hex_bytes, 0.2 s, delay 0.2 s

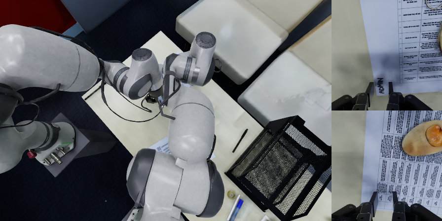R 148 824 356, 3 100 7, -70 -3 71, 28. L -27 830 213, 16 97 -20, 85 -3 53, 29. Camera 852, 0 98 19, 100 0 0

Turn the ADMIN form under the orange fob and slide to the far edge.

8AF6DC7F581C80F99FAE97F28017FA800800800AD9
